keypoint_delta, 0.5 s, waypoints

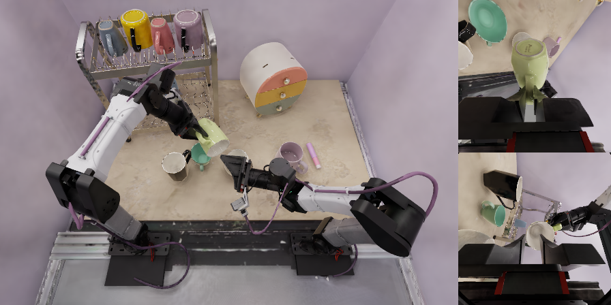R -11 667 339, -96 11 24, -16 -96 -21, 34. L -80 601 396, 57 81 13, 70 -57 44, 14. Camera 858, 0 87 49, 100 -1 0

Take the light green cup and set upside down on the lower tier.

R517504470510526505503515525 L477504515493497523513484539
